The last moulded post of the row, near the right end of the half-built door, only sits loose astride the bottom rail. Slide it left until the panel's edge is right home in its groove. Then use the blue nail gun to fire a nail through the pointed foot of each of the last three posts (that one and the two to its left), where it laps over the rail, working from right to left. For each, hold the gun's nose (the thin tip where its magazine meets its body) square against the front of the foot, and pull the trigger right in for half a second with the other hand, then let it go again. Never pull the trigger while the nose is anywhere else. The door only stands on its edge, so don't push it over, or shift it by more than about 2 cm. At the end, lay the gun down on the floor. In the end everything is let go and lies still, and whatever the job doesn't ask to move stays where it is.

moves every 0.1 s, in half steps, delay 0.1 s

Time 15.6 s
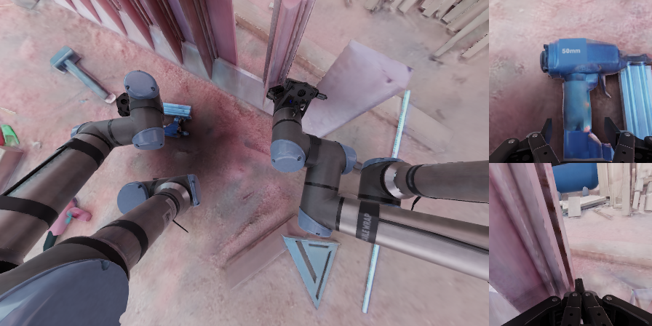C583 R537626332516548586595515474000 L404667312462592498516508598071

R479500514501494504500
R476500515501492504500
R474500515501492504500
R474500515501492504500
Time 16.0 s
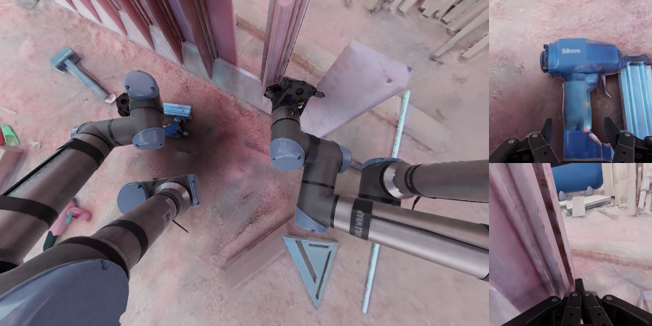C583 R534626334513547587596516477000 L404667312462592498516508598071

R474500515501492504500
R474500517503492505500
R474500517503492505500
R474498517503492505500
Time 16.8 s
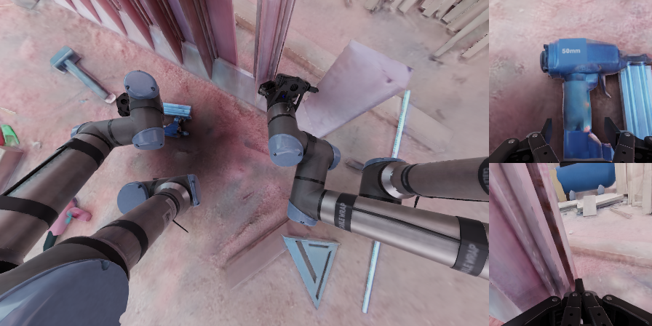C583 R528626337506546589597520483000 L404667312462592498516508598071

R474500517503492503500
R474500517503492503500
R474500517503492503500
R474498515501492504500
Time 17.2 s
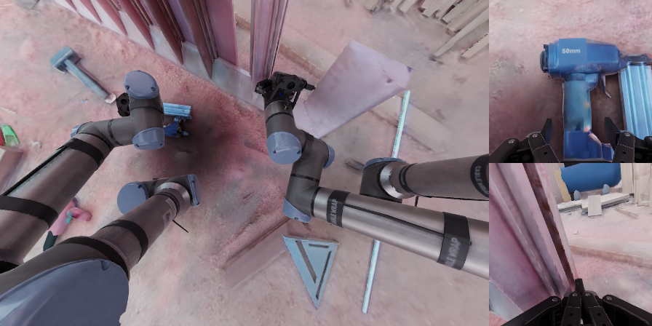C583 R525626339503545589597521486000 L404667312462592498516508598071

R474498515501492504500
R474498515501492504500
R472498516501492504500
R472498516503492505500
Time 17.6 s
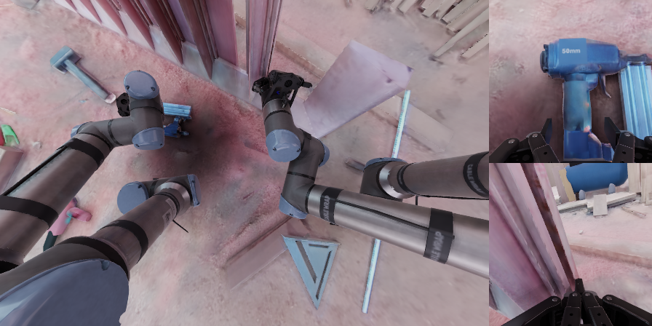C583 R522626341500545589597522489000 L404667312462592498516508598071

R472498516503494505500
R474498517503494505500
R474498517502494502500
R476498515
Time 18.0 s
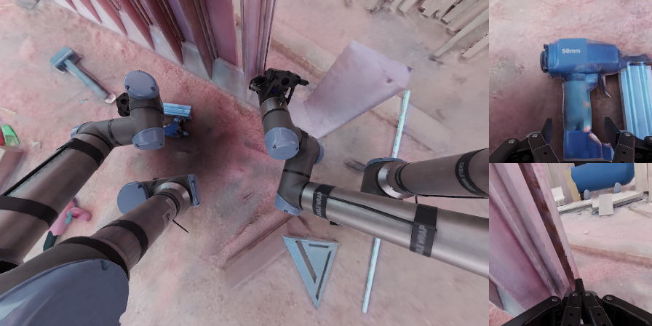C583 R519626343496544590597524493000 L404667312462592498516508598071

R476498515
R476498515
R477498513
R477498513
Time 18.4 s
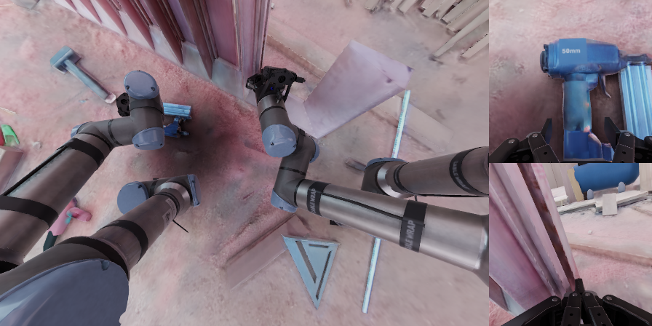C583 R516626344495543590597524494000 L404667312462592498516508598071

R481500510
R483500511
R483500511
R486498509
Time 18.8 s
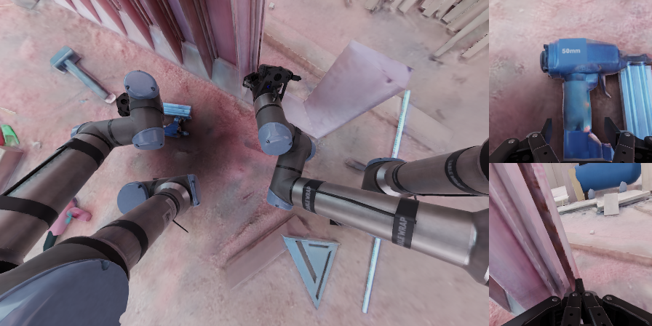C583 R514626346494543590597524494000 L404667312462592498516508598071

R486498509
R486498509
R486498509
R488498508
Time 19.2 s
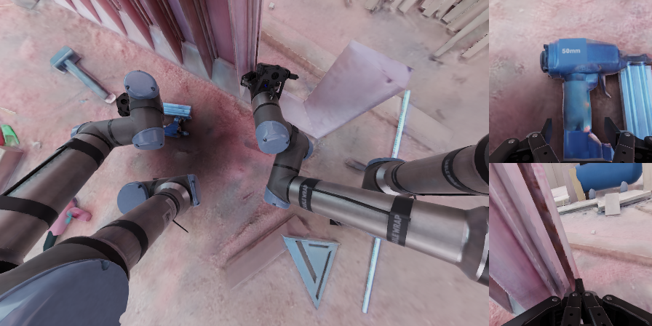C583 R512626347494543590597524494000 L404667312462592498516508598071

R488498508
R489500506
R490500506
R490500506
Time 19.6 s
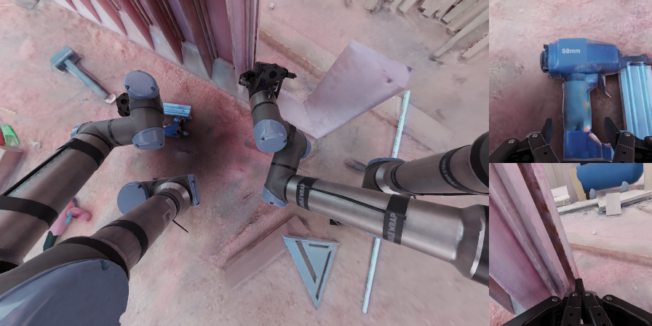C583 R511626347494543590597524494000 L404667312462592498516508598071

R490500506
R493498505
R493498505
R493498505
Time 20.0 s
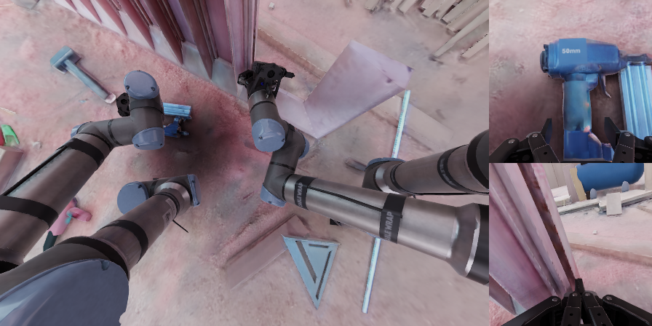C583 R510626348494543590597524494000 L404667312462592498516508598071

R493500505
R493500505
R493500505
R493500505
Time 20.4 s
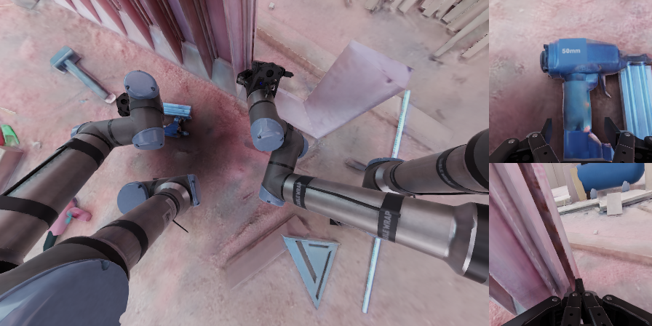C583 R509626348494543590597524494000 L404667312462592498516508598071

R493498505
R493498505
R495498505
R497498503
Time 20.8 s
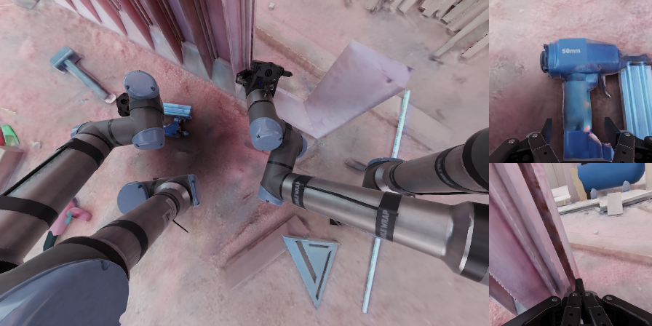C583 R509626349494543590597524494000 L404667312462592498516508598071

R497498503
R497498503
R497498503
R497498503
R497498503
R498498502
R498498502
R498498502
R498498502
R498498502
R498498502
R498494491500500502500 L498504500
R498490479499500504500 L496508501
R500486469497502505500 L496510501
R503484460497502505500 L494512501
R503482456497502505500 L494514501
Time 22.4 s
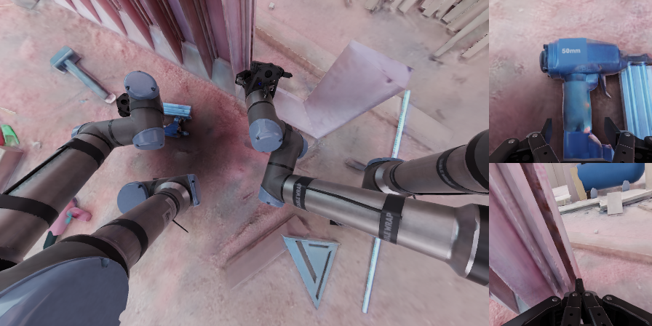C583 R508626347494544590597525494000 L404668312462592498516508598071

R504480454 L494514499
R503480456497502505500 L494514499
R499482457494502509500 L494516499
R495482456491504514500 L494518501
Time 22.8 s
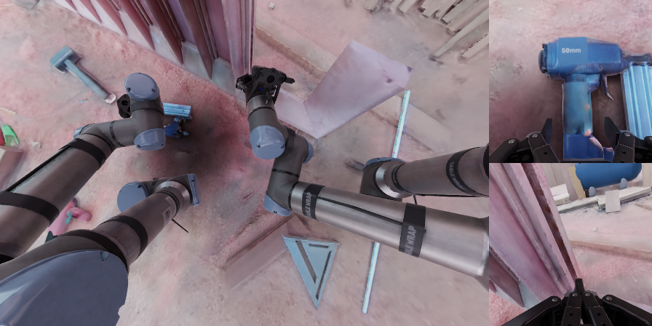C583 R509624342494545589596527493000 L403669312462592498516508598071

R491484455488504518500 L492520500
R487484454486506519500 L492520500500498502500
R486486458486506519500 L492518500
R486488460485506521500 L492518500
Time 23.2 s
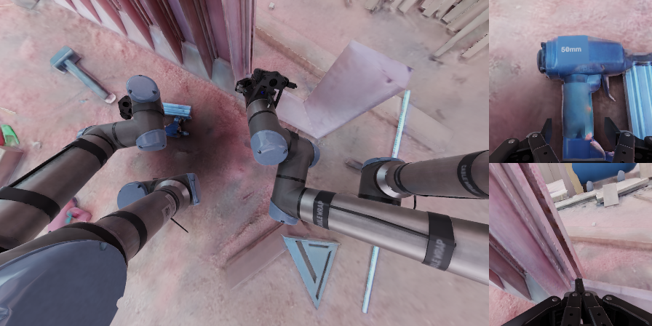C583 R508622336493548587594532490000 L402672312462592498515509598071

R485488464485506521500 L492518500
R485488466485506521500 L492520500
R486490468485506521500 L494518501
R488490471488506520500 L494518501
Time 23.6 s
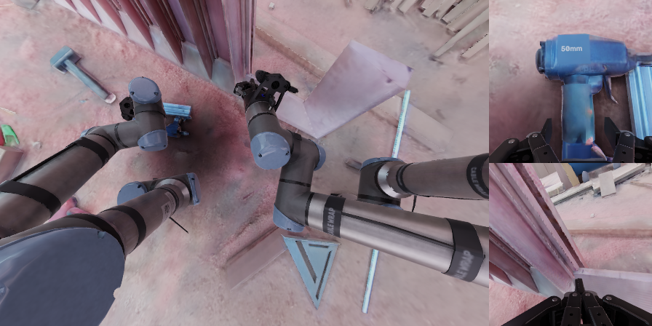C583 R506621332491553584591539485000 L401674312461592498515509599071

R489490475488504518500 L494516499
R489492477488504518500 L494516499
R488494479488504518500 L494516499
R490496481488504518500 L494516501
